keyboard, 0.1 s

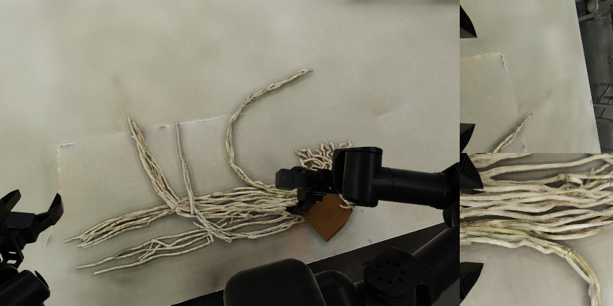R 176 1095 210, -34 94 1, 5 0 100, 84. L -477 925 185, 5 57 82, 100 3 -8, 94. Camera 1124, 0 96 30, 100 0 0

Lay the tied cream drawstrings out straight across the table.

R> a1 f4 w1 x1
